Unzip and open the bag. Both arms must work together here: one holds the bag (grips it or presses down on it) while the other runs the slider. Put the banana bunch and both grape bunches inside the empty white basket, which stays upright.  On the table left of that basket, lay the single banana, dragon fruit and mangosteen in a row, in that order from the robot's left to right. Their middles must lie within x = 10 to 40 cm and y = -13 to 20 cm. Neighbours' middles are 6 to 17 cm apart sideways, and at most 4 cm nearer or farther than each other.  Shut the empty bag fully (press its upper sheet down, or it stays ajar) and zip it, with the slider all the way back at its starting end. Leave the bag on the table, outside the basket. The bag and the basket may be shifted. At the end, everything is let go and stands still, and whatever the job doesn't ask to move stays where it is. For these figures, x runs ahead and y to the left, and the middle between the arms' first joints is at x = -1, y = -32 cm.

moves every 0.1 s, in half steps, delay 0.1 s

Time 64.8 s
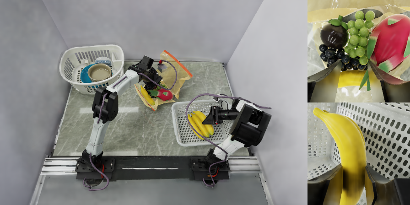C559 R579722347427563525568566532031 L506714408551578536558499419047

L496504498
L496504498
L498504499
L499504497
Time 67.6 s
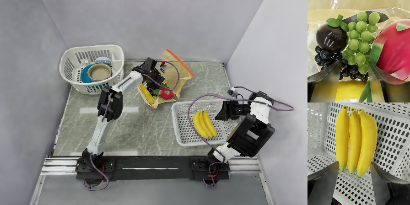C559 R596703347445575538584545532054 L510720413550578537559500419047

R541412545517532457500 L536562503496504500500
R534430537515526467500 L530548496496504500500
R533434535516526470500 L526536492495504502500
R531436534515524472500 L526540492493504501500
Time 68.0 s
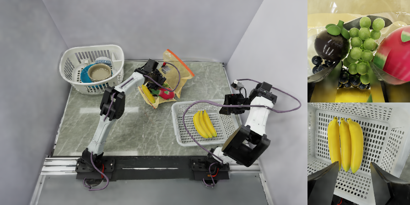C559 R600692351466581547594525524054 L512724415551577538559500419047

R532434536515522472500 L527542493495504502500
R528434535519520473500 L526544492495504502500
R525438531519518478500 L521544488494504504500
R523444528518516480500 L521542488494504504500
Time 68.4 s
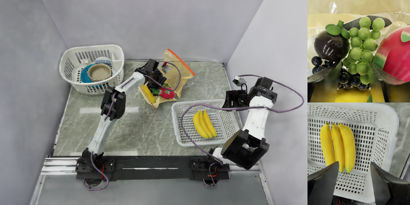C559 R603688354478583551597514518054 L513724416551577538559500419047

R521446527517514481500 L521542488494504504500
R518446528516512483500 L519544487494504504500
R518446528518512484500 L519542487494504504500
R516444527518512484500 L516542485492504503500
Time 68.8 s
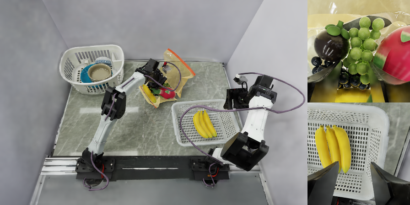C559 R604686355484584552598509516054 L514724416552577538559500419047

R514446526520512485500 L514542484492502503500
R513450524518510489500 L514542484492502503500
R510452522518508490500 L512542483492502503500
R511456520517506492500 L512542483492504503500
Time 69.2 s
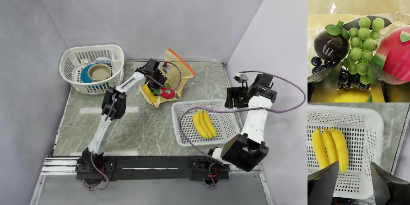C559 R605684355489584553599505513054 L514724416552577538559500419047

R509458519517506492500 L512542483492504503500
R506460520516506494500 L514542484492504503500
R506460520516506494500 L514542484492504503500
R505462518516504494500 L512542483492504503500
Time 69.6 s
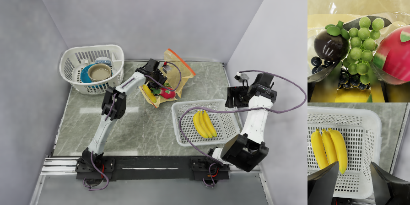C559 R606682356491583555599503512054 L514724416552577538559500419047

R503474512511502496500 L512542483492504503500
R502488505 L512542483494504504500
L512542483494504504500
R500506500 L512542483492504503500
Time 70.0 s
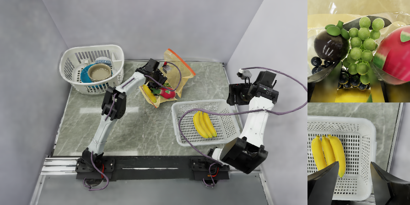C559 R606678358493580560599500511054 L514724416552577538559500419047

R500506500 L512542483492504503500
R500506500 L512542483492504503500
R500506500 L512542483494504504500
R500506500 L512542483492504503500
R500506500 L512542483492504503500
R500506500 L512542483492504503500
R500504500 L512542483492504503500
L512542483492504503500
L512542483494504504500
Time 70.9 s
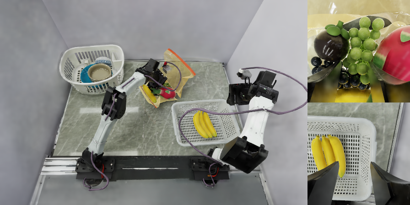C559 R606678358493580559599501511054 L514724416552577538559500419047

L500500500500500500500
R500500500
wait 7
L504500495
L509498491
L509498489
L513496486
L517494481
L518492480
L517494481
L515494481
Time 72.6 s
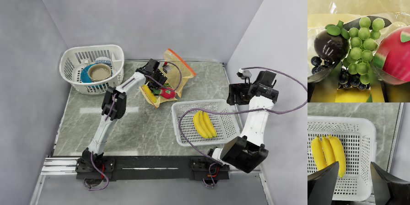C559 R607679358493580559599501511054 L515724416551577539560501420047

L515494481
L515494481
L515494481
L515494482
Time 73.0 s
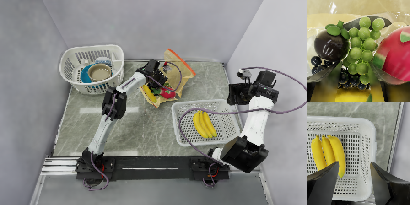C559 R607679358493580559599501511054 L515724416551577539560501420047

L515494482
L515494482
L515494481
L515494482
L515494482
L515494482
L515494482
L515494482
L515494482
L515494482
L515494482
L516488479
L520484474497504497500
L522478471497506497500
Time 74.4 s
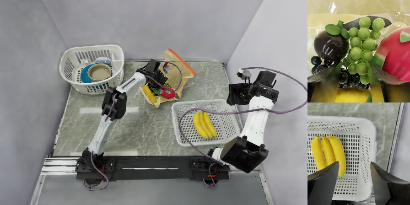C559 R606679358493580559599501511054 L515724416550577540560502420047

L526474468495506496500
L523474469495506496500
L519474472495506496500
L514474480497504497500
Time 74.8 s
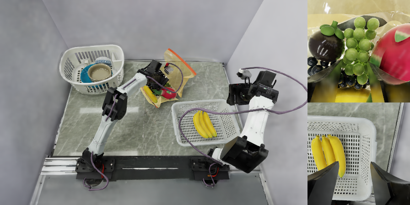C559 R606679358493580559599501511054 L518725413551577538559501419047

L502470490498502495500
L502470490498502495500
L502470490498502495500
L502472490498502495500
L502472490
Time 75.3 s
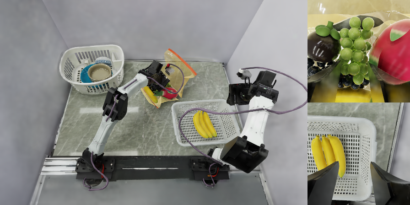C559 R606679358493580559599501511054 L518725413551577538559501419047

L501474492
L503476497
L503478503
L501484507
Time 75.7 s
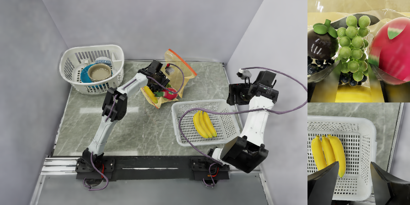C559 R606679358493580559599501511054 L518723411552578535558498419047

L500490509
L500494509
L500494511
L500494511
L500494509
L500494509
L500494509
L500494509
L500494509
L499494508
L499496508
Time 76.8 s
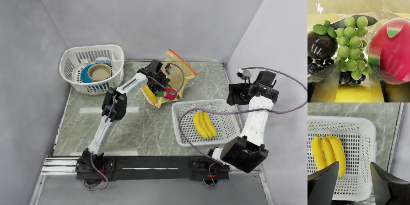C559 R606679358493580559599501511054 L518722410553577535558498418047

L499496506
L498498504
L498498504
hold
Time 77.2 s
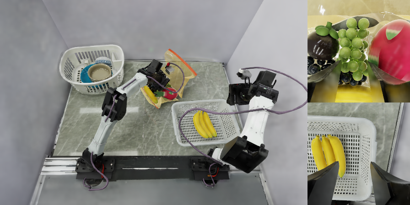C559 R606679358493580559599501511054 L518722411553577536558499419047

hold
hold
hold
hold
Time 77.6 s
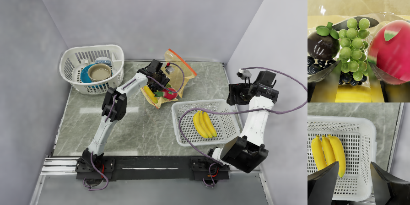C559 R606679358493580559599501511054 L518722411553577537558499419047

L501502507
L502504514
L505510518
L504526515
L500556504491500505500
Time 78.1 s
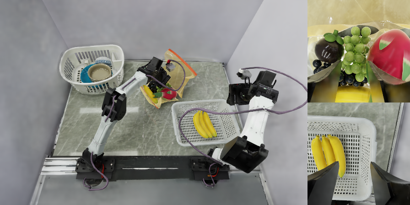C559 R606679358493580559599501511054 L520715414555573540558501419047

L498580499487500509500
L498590499484500510500
L499586502487500509500
L497578497487500509500
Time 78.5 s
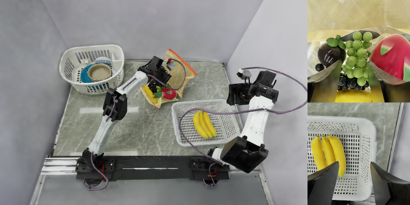C559 R606679358493580559599501511054 L522717416555572541558501419047

L497574497488500508500
L499572497488500508500
L499572497488500508500
L498570495488500508500
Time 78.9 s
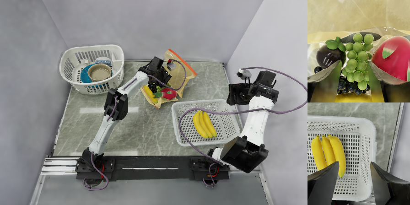C559 R606679358493580559599501511054 L522718417556572541558501419047

L495570491487500509500
L493566490488500508500
L493564490488500508500
L494566489488500508500
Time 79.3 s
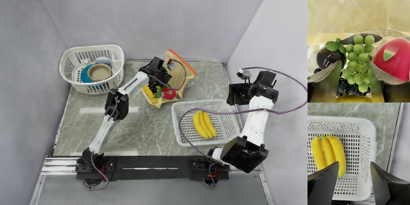C559 R606679358493580559599501511054 L522719417555573541558501419047

L494562489488500508500
L493548490490500507500
L497524492494500504500
L498504495
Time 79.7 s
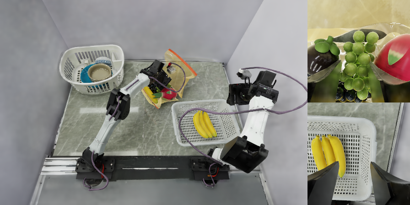C559 R606679358493580559599501511054 L521727416553576538559500419047

L500502496
L500500496
hold
hold
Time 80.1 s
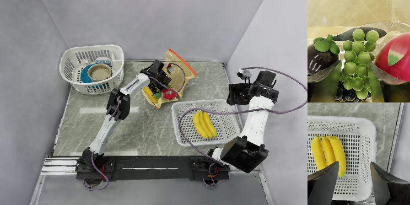C559 R606679358493580559599501511054 L521727416552577537559499419047

hold
hold
L503498499500502500460
L502498501501502498460
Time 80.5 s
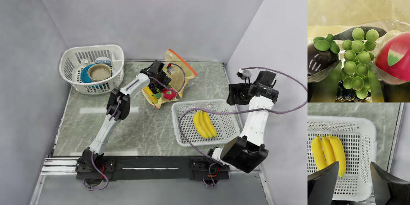C559 R606679358493580559599501511054 L521727416552577537559499419042

L504496502501502498460
L504498502501502498460
L504498502501502498460
L504498502
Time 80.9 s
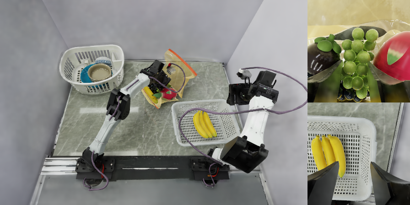C559 R606679358493580559599501511054 L521727416552577537559499419042

L504498502
L504498502
hold
hold
hold
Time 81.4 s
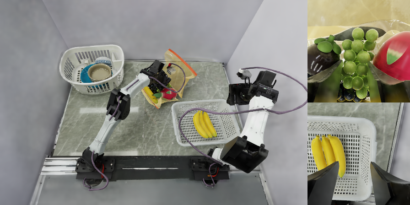C559 R606679358493580559599501511054 L521727416553577536558499418042

hold
L499484502503500499490
L497470503503500497490
L494456504506500496490
L494444504507500494490
L491430505510498493490
L491418505510498492490
L491402505513498491490
L489392504516498490490
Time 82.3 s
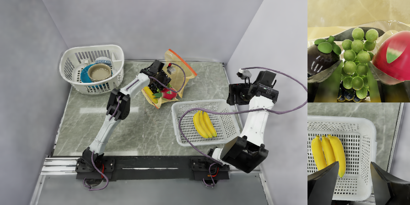C559 R606679358493580559599501511054 L522726415554576536557499418042

L487370505518498489490
L484354506522498486490
L483338508525498483490
L480326506528496482490
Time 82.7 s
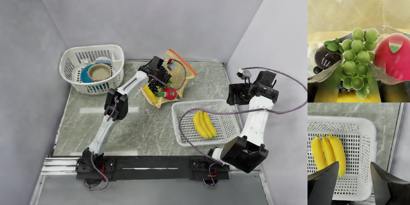C559 R606679358493580559599501511054 L522715416557572539557500418042

L488336479524492485490
L495352454519486487490
L506390428510482492490
L517418418504478495490
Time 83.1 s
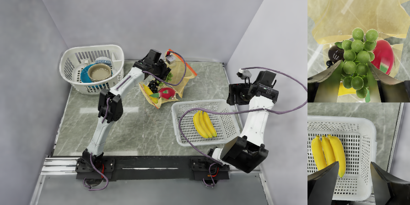C559 R606679358493580559599501511054 L521697412561566545557503418042

L526442413502476496490
L516458439502478496490
L506464443501474498490
L504458447501470498490
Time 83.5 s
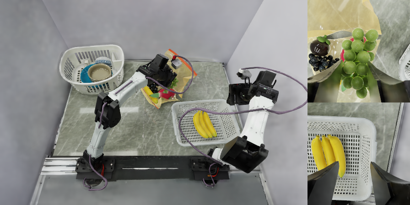C559 R606679358493580559599501511054 L528693398560567544559501419042

L506454434501468498490
L503450444503472497490
L507454435503474497490
L507460435503474497490
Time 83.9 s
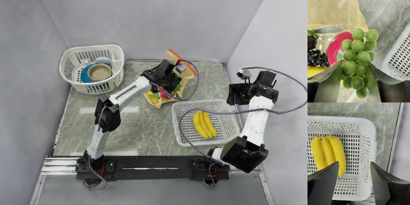C559 R606679358493580559599501511054 L532691388556569546564499423042

L508466429503470499490
L504468443503474497490
L507466442506474496490
L508466444509474495490
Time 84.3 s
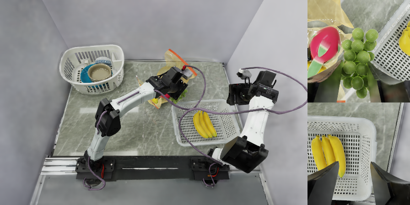C559 R606679358493580559599501511054 L539691375554570547567498426042

L512466440511472496490
L509462451511476494490
L514462449512476492490
L513464451512474492490
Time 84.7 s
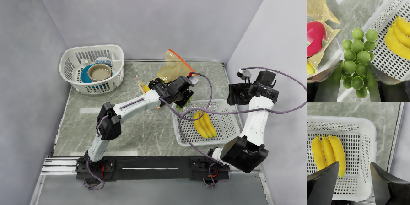C559 R606679358493580559599501511054 L544691366552569550570499428042

L519464447512472492490
L512464459512474492490
L515476458510472493490
L516486464511466494490
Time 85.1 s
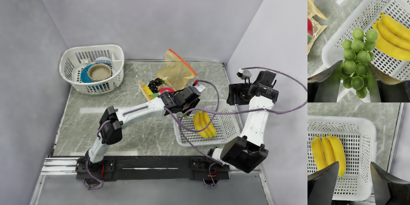C559 R606679358493580559599501511054 L551691354551568553572499431042

L523494464511462494490
L520526470505452498490
L509558480498444504490
L490550502498448505490
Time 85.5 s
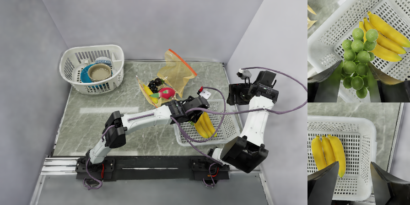C559 R606679358493580559599501511054 L558694345546567558580497440042

L474554519499446508490
L465552524499444508490
L470542524502450505490
L473544521502458505490
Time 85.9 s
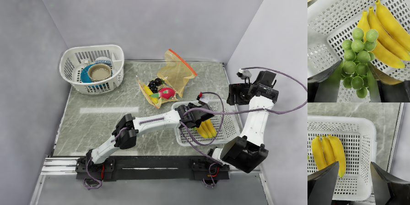C559 R606679358493580559599501511054 L558705346531573561590497457042

L468546516504468506490
L475538517507476503490
L478532519508482501490
L478536519509484504490
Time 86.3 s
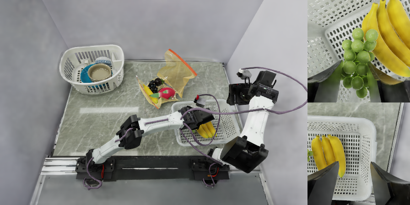C559 R606679358493580559599501511054 L556714345525576560593498464042

L482532520510486502490
L486518522511486500490
L486522522510488502490
L484522521510488502490
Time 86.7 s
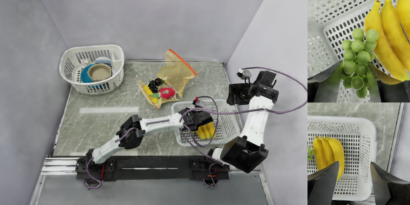C559 R606679358493580559599501511054 L556717345524577560593498464042

L484526521510488502490
L482530520507488503490
L482528520507488503490
L483530519507488503490
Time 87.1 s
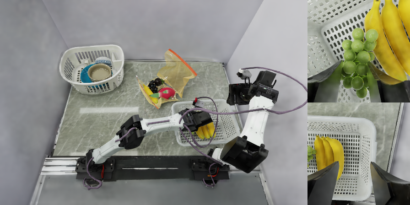C559 R606679358493580559599501511054 L556718345524576560594498465042

L482528516506490505490
L480526515506490505490
L477524516506490505490
L477524516506490507490
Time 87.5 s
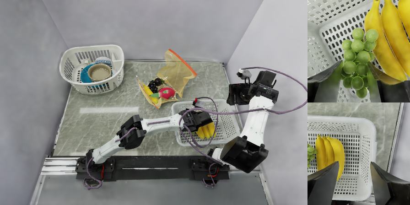C559 R606679358493580559599501511054 L557719345525576560594497465042

L476522515507490508490
L476520513506490507490
L476518513506490507490
L480514511506492507490
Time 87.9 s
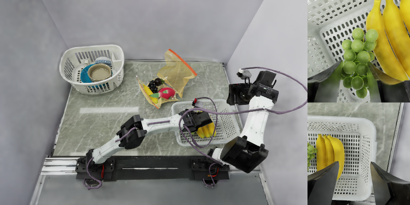C559 R606679358493580559599501511054 L556721346523575562594498467042

L488506508503496503490
L494496508
L499486508
L500484509
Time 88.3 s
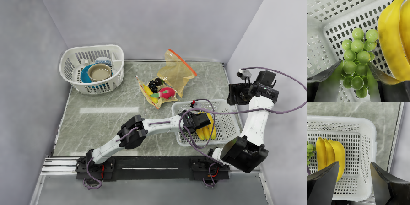C559 R606679358493580559599501511054 L554724346520576562595501468042

L504482506
L505484504
L505484502
L506486501
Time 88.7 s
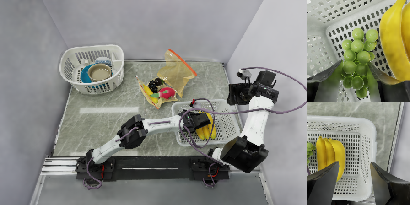C559 R606679358493580559599501511054 L553724347519576563595502469042

L506486501
L506486501
L504486500501500498519
L504486500501500498519
L504488500501500498518
L503490499
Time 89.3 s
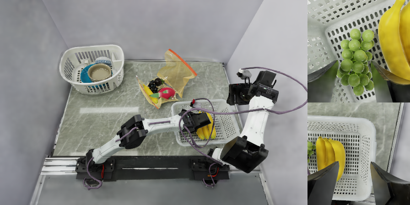C559 R606679358493580559599501511054 L554723347520575563595501469060

L499496497
hold
hold
L497502497
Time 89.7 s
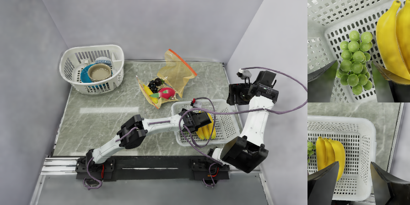C559 R606679358493580559599501511054 L554722347520575563595501469060

hold
L499488497501500498500
L501474498502500496500
L501462498503500493500
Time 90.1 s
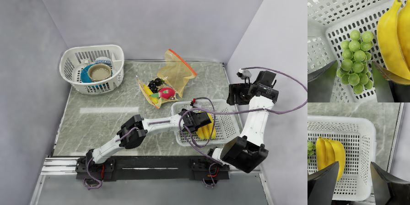C559 R606679358493580559599501511054 L554722347520575563595501469060

L500448500504500491500
L502434501505500489500
L502430501505500489500
L500418500506500487500
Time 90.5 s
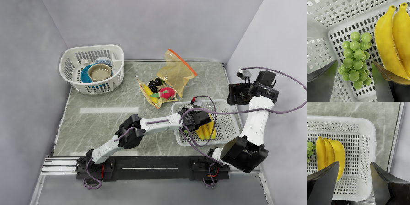C559 R606679358493580559599501511054 L554716347522573564595498469060

L500404500507500485500
L497386501507500484500
L500372500508500482500
L491378509506506481500
